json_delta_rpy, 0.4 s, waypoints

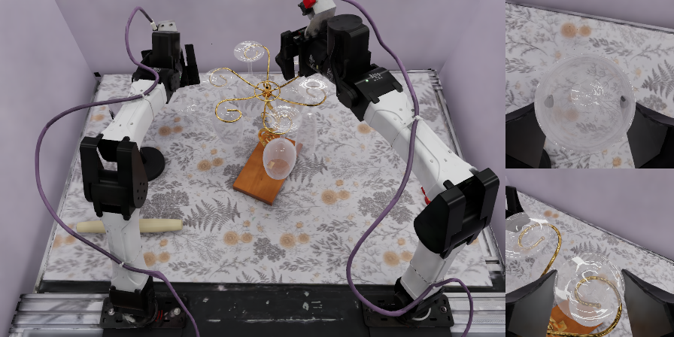R 480 -48 355, 84 49 -23, 50 -87 -2, 69. L 579 254 187, 82 13 -56, 17 -98 2, 75. Camera -169 26 934, 52 2 -86, 0 -100 -3

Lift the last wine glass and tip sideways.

{"right": {"position": {"x": -3.6, "y": -4.3, "z": 4.8}, "rotation": {"roll": -0.3, "pitch": -0.8, "yaw": -0.5}, "grip": 0.61}, "left": {"position": {"x": -4.4, "y": 0.1, "z": -2.5}, "rotation": {"roll": 0.4, "pitch": 1.1, "yaw": 0.0}, "grip": 0.68}}
